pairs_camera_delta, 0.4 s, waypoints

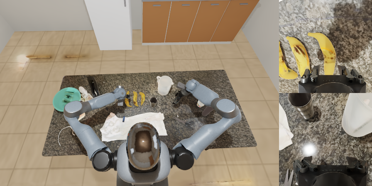R 320 64 1348, -26 40 88, 40 -78 48, 89. L -125 41 1404, 10 12 99, -99 -6 11, 49. Camera 1280, -1 -51 -86

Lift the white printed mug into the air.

R: position x=+120 y=+4 z=+6 rotation rx=-5.7 ry=+12.0 rz=-7.8 grip=+1 | L: position x=+0 y=+0 z=+0 grip=+1
